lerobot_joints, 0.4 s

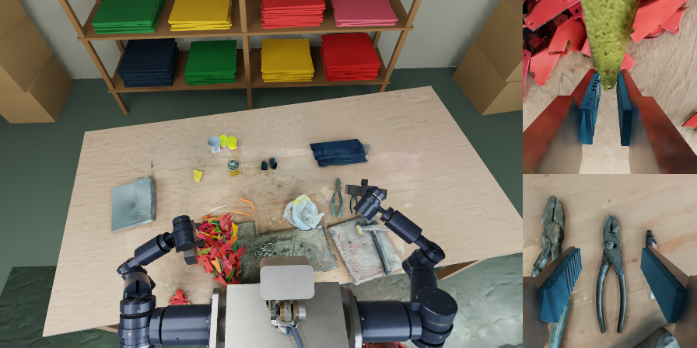R joints 150 -66 27 79 33 -79 -122, 601 -408 103, 53 -9 -84, -18 -98 -1, 43. L joints -118 -66 145 -126 -43 120 9, 322 353 79, -5 4 -100, -99 -16 4, 12. Camera -98 41 1363, 54 1 -84, -2 -100 -2
{"right_j1.pos": 150.1, "right_j2.pos": -66.0, "right_j3.pos": 27.2, "right_j4.pos": 79.2, "right_j5.pos": 33.5, "right_j6.pos": -79.3, "right_j7.pos": -122.3, "right_grip.pos": 47, "left_j1.pos": -117.8, "left_j2.pos": -66.0, "left_j3.pos": 145.4, "left_j4.pos": -125.6, "left_j5.pos": -43.1, "left_j6.pos": 119.8, "left_j7.pos": 8.7, "left_grip.pos": 13}

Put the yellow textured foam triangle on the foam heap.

{"right_j1.pos": 150.1, "right_j2.pos": -66.0, "right_j3.pos": 27.2, "right_j4.pos": 79.2, "right_j5.pos": 33.5, "right_j6.pos": -79.3, "right_j7.pos": -122.3, "right_grip.pos": 46, "left_j1.pos": -124.1, "left_j2.pos": -72.5, "left_j3.pos": 150.1, "left_j4.pos": -124.0, "left_j5.pos": -45.5, "left_j6.pos": 122.5, "left_j7.pos": 11.9, "left_grip.pos": 5}
